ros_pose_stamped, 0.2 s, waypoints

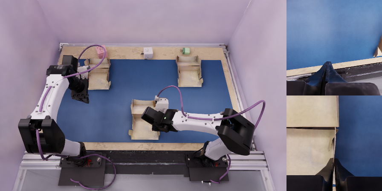R 167 -70 41, 50 5 -87, 0 -100 -6, 2. L 252 275 160, 20 -17 -97, -1 -99 17, 0. Camera -163 6 959, 48 0 -88, 0 -100 0
right_pose: {position: {x: 0.1673, y: -0.0703, z: 0.0412}, orientation: {x: -0.966, y: 0.009, z: -0.256, w: 0.026}}
right_gripper: {position: 0.0015}
left_pose: {position: {x: 0.2522, y: 0.2754, z: 0.1599}, orientation: {x: 0.991, y: 0.001, z: 0.100, w: 0.085}}
left_gripper: {position: 0.0000}

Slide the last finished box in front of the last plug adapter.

right_pose: {position: {x: 0.2173, y: -0.0602, z: 0.0512}, orientation: {x: -0.967, y: 0.008, z: -0.253, w: 0.024}}
right_gripper: {position: 0.0000}
left_pose: {position: {x: 0.2518, y: 0.2749, z: 0.1589}, orientation: {x: 0.992, y: 0.005, z: 0.097, w: 0.085}}
